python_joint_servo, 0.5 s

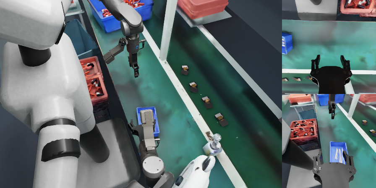R joints -40 61 19 -130 34 13 54, 246 -135 131, 20 86 -48, 97 -22 0, 72. L joints -121 42 130 -117 -3 -23 -64, 317 151 111, -1 0 -100, 2 100 0, 71. Camera 128 -433 817, 20 51 -83, 93 -37 0
right.servo_j([-0.705, 1.058, 0.328, -2.266, 0.587, 0.225, 0.943])
right.gripper.move(0.072)
left.servo_j([-2.105, 0.739, 2.261, -2.047, -0.050, -0.408, -1.108])
left.gripper.move(0.071)

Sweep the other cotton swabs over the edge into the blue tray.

finish()
